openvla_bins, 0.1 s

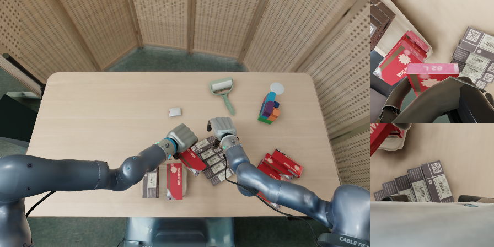R 105 62 813, -43 50 75, -15 -86 49, 70, tips -21 85 126, -37 142 138, -41 83 88, -49 72 69, -62 80 53. L -7 104 746, 10 68 72, 69 -57 44, 54, tips 16 86 123, 31 131 140, 31 77 82, 45 70 68, 61 81 61. Camera 897, 0 -36 -93

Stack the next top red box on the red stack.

128 129 141 119 120 109 190 128 128 128 128 128 128 128 128 128 128 128 128 128 128 128 124 135 127 128 135 150 73 128 128 128 128 128 128 128 128 128 128 128 128 128 128 128
